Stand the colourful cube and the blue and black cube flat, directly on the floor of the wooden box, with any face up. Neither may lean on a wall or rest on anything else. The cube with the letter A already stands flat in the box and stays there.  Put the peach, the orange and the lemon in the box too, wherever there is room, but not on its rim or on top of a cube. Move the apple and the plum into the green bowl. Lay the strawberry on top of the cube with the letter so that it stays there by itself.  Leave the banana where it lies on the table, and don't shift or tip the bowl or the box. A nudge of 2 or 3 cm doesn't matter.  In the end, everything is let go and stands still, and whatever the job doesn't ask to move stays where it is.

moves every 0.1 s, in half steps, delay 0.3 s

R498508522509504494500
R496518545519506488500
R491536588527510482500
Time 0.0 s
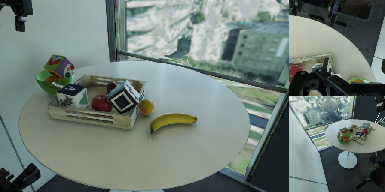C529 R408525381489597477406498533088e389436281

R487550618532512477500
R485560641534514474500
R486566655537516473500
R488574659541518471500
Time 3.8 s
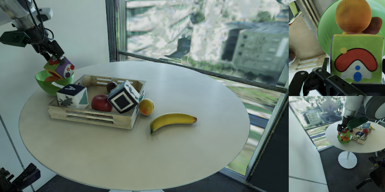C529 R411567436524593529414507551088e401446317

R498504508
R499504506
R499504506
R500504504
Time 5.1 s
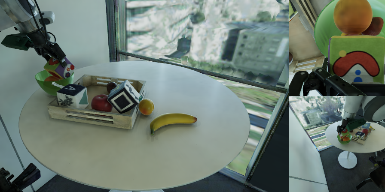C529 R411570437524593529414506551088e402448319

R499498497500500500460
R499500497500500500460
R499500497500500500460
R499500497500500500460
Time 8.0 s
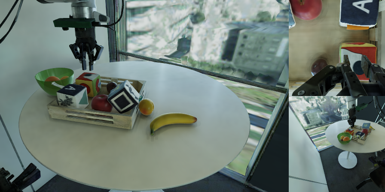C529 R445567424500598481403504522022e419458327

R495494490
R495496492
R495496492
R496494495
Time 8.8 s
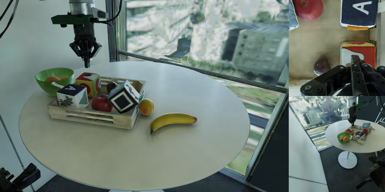C529 R445564423502598482403506522000e418456326

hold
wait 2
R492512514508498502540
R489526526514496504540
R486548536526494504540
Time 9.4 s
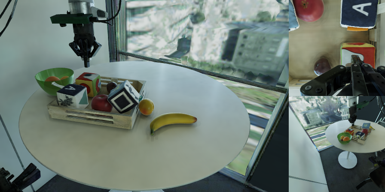C529 R445563423502598482403506523000e417456325

R484564537535490505540
R488564523527490505540
R492556505519492504540
R496532500510494503540
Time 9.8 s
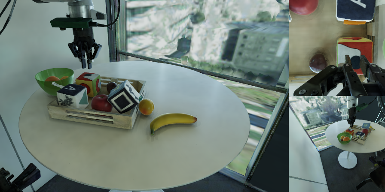C529 R444567427501599489403503522027e417456325

R498514503506496501539
R498504508505496503529
R498500508503496502520
R498500508503496502511
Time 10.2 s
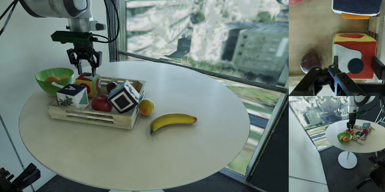C529 R443575428500600497402500521064e418456325

R498500508503496502500
R498500508
R497500505
hold
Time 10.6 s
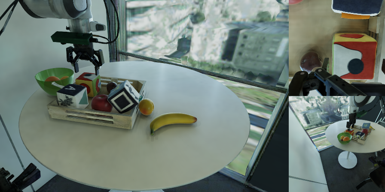C529 R443575428500600498402500521088e418456325

hold
hold
hold
R504516505501498498500
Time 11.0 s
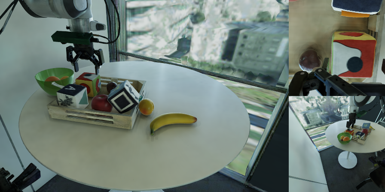C529 R443575428499600499402499519088e419456324

R506528509
R506536509
R508538507
R510538506
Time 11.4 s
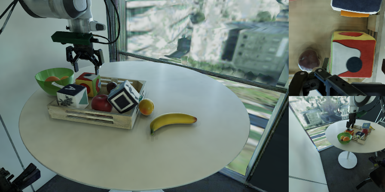C529 R442576429499600500402499519088e419456325

R511534504
R513534501
R513532498499498495500
R514524497499498495500
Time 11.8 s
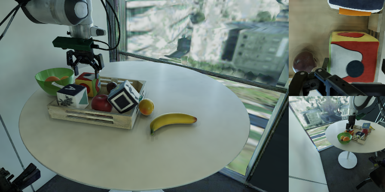C529 R441580429497600500402497519088e420458326

R513516498500498493500
R513510498500498493500
R513506498500498493500
R513504498497498493500
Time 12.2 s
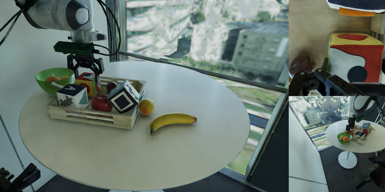C529 R441584429497600501402497519088e421459327

R513504498497498493500
R510502499
R506502501
hold
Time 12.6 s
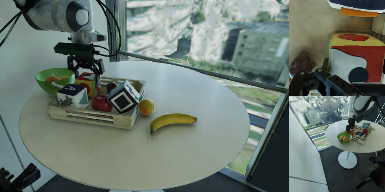C529 R442585429498600501402498518088e421459327

hold
hold
hold
hold
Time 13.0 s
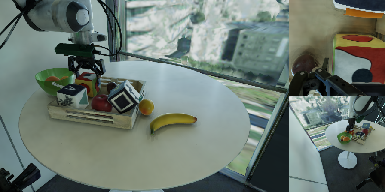C529 R443585428500600500401500517088e421459328

hold
hold
hold
hold
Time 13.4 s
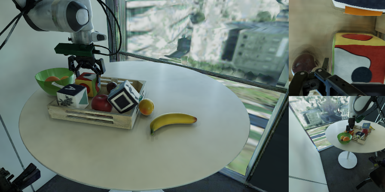C529 R443585429500600500402500518088e421459328

hold
hold
R498498499500500500460
R498498499500500500460
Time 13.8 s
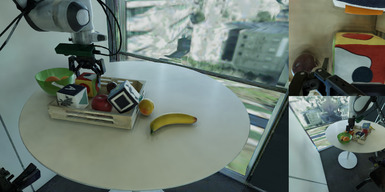C529 R443585429500600500402500518088e421460328

R498498499500500500460
R498498499500500500460
R498500496500500500460
R498500496500500500460
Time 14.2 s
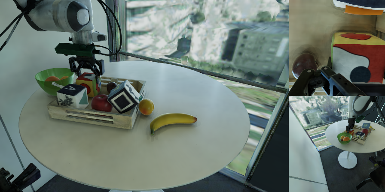C529 R443585429500600500402500518073e421460328

R498500496500500500460
hold
hold
hold
